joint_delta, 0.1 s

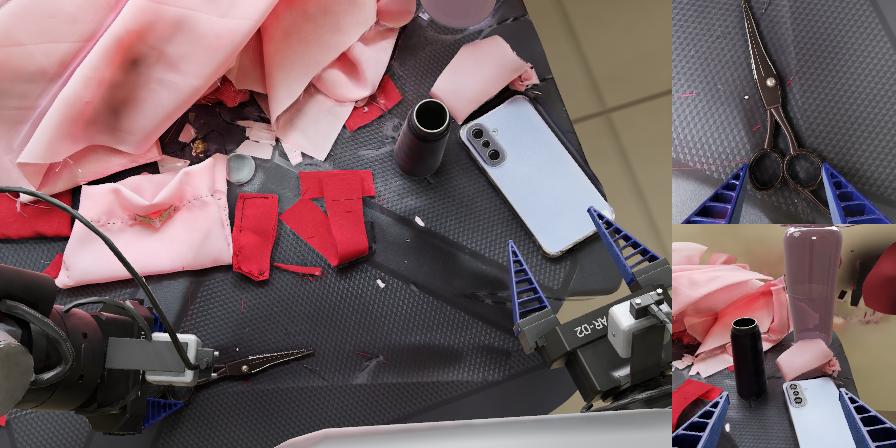R joints 26 -29 21 -104 -9 -22 -85, 319 -198 143, 94 33 -11, 33 -94 1, 79. L joints -37 66 -76 -101 84 32 153, 226 168 16, -5 -50 -86, -99 11 0, 55. Camera 148 13 932, 24 -2 -97, -7 -100 0

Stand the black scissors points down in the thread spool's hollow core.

R500500500500500500500501 L465527497423380530415459
